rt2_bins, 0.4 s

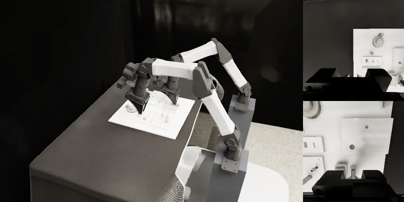R 363 -22 42, 15 -1 -99, -1 -100 1, 12. L 452 242 126, 31 -1 -95, -1 -100 1, 26. Camera 22 1153 819, 33 -78 -53, -92 -39 0

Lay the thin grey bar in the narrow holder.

0 133 128 127 128 127 128 255 128 128 128 128 128 128 163
